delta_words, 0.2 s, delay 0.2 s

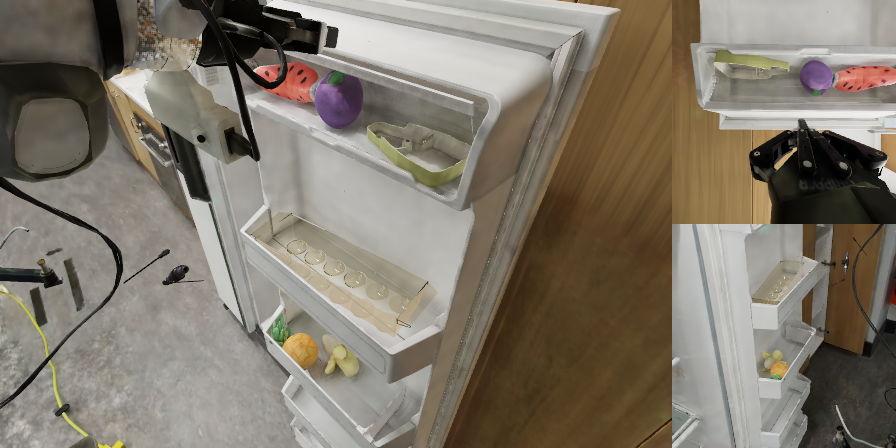R -15 123 455, 67 31 67, -71 0 70, 0. Camera 915, -2 65 76, 100 3 0

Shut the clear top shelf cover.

R right 14 up 2 away 15 tipaway 2 cw 1 tipright 2
